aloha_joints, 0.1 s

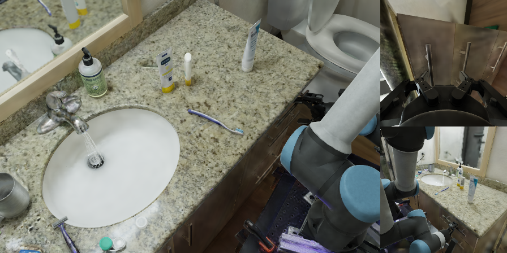R joints -287 -52 142 -147 -34 -33, 247 -354 -116, 88 6 -46, -47 7 -88, 85. Camera 144 503 921, 31 -48 -82, -84 -54 0
[-5.007, -0.903, 2.480, -2.561, -0.592, -0.582, 1.00]

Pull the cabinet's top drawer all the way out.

[-4.991, -0.912, 2.485, -2.635, -0.642, -0.498, 1.00]
